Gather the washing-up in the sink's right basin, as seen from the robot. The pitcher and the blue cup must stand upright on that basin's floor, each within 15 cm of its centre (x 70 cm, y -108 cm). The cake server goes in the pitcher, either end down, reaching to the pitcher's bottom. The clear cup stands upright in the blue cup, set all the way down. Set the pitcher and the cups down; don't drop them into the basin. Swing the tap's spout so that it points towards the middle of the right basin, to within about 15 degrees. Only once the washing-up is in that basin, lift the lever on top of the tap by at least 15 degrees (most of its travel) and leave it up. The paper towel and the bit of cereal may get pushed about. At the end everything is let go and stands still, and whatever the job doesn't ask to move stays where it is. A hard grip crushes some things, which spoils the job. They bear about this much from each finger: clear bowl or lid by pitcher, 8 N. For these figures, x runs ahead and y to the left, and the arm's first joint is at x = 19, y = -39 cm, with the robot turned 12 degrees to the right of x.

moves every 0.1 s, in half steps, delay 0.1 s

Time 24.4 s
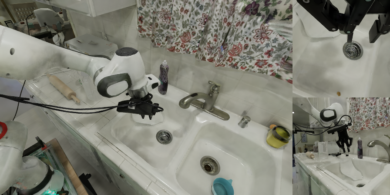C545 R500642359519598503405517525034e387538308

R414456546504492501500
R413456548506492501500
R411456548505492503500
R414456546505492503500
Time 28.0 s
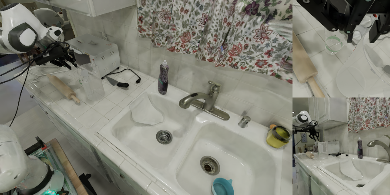C545 R393617428523592531407530479034e352543292

R429524583503488503500
R437534583501488502500
R444542581501490502500
R453544577501492502500
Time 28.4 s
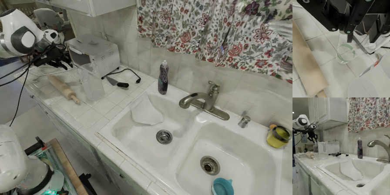C545 R381624437522592533409531473034e356541299

R467530566503494505500
R479526557502496507500
R487522550503496505500
R492520546
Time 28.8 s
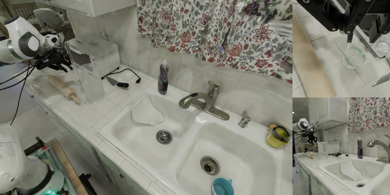C545 R376632442521592533410531471034e360540306

R491518543
R492514539
R493508537
R493504535
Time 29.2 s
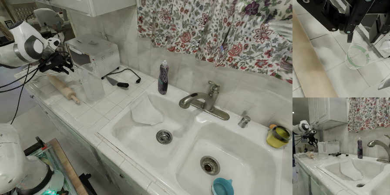C545 R376637445521592533410531470034e363540311

R493502533
R493502533
R495500534
R496496532
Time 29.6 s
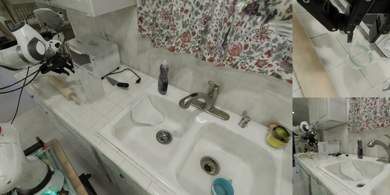C545 R375640445521592533410531470034e365540313

R496490530
R496486530
R497482528
R497482528
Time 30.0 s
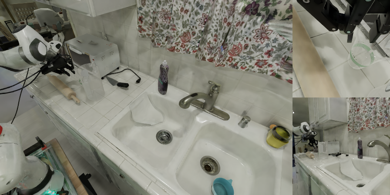C545 R375642446520592533410531470034e367540314

R497482528
R498486524
R498492516
R499498506
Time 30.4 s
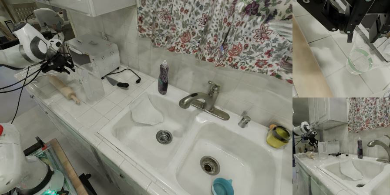C545 R375640449520592535410531470034e368540315

hold
hold
R501500496
R501500494
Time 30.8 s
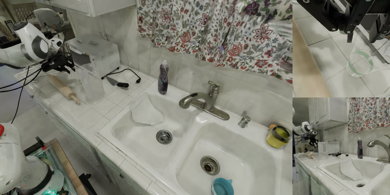C545 R375639450518592535409529470034e369540316

R501498494
R501498494
R501498494
R501498494
R501498494
R501498496
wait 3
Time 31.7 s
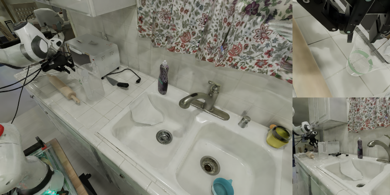C545 R375639450519592535409530470034e369540316

hold
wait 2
R503526503
R508550508
R510564511
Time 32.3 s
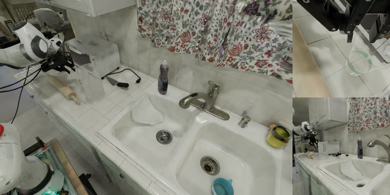C545 R375640449520592534410531470034e370540316

R506570516
R502568523502496509500
R499564527504496509500
R494546523504496509473
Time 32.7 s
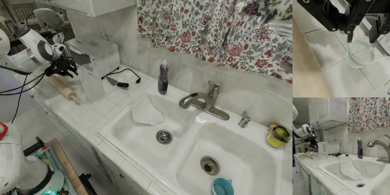C545 R378648449523592533410533471034e376540321

R490528522504496509473
R491512520506498510477
R493502521506498508487
R495498519507498506500
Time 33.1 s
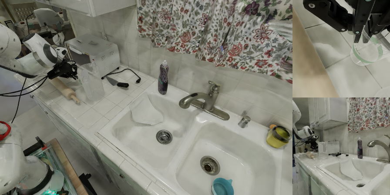C545 R377653449521592532410531470012e381541325

R496500517505496505500
R497502514503498505500
R498502510
R498502508
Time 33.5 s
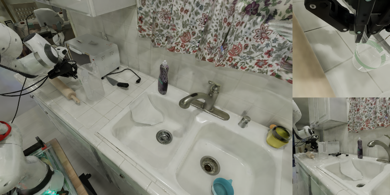C545 R377653451520592534410531470007e382541325

R497502503
hold
hold
R506492501
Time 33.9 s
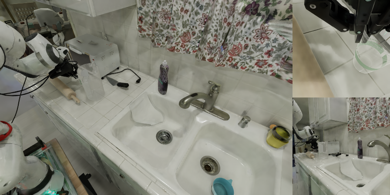C545 R377653452518592534409529470007e384542326

R514486503
R519480505
R522476504
R522464504
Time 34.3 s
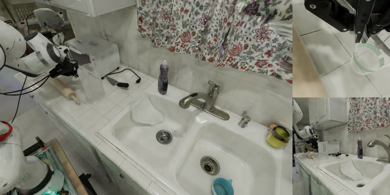C545 R378652453518592535409529471007e384542326

R520452501
R516414496
R514382487
R511356480496500493500
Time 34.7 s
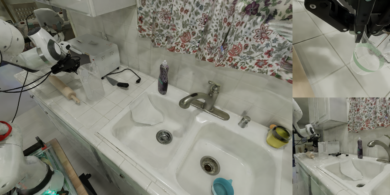C545 R380647456516592536408527471007e383541325

R511342474496500491500
R513340466496500491500
R511342464497498495500
R516346461
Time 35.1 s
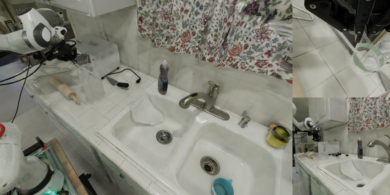C545 R383623456519591536409530472007e370540316

R519350457
R526356453
R530362448495496503500
R540374440495496505500
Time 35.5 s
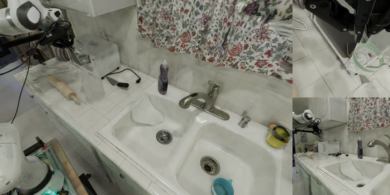C545 R389601452521591536409532473007e364540309

R548384434495496505500
R526422447497496505500
R503456464496494507500
R479484476496494507500
